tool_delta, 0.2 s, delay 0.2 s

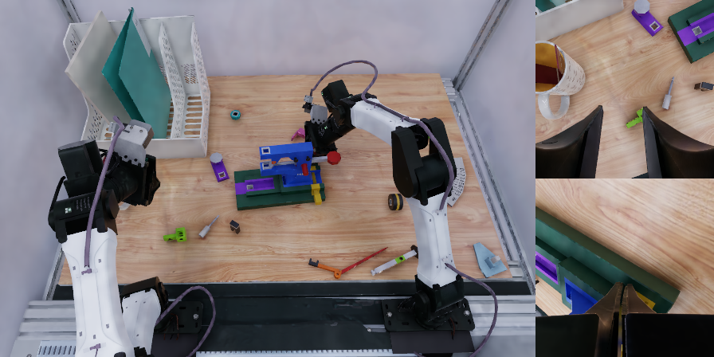R 95 884 607, -59 81 5, 78 55 31, 0. L -256 681 426, 25 57 78, 94 4 -33, 31. Camera 920, -1 85 53, 100 1 0

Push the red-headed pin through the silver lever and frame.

R539497491501504495500 L500500500500500500499
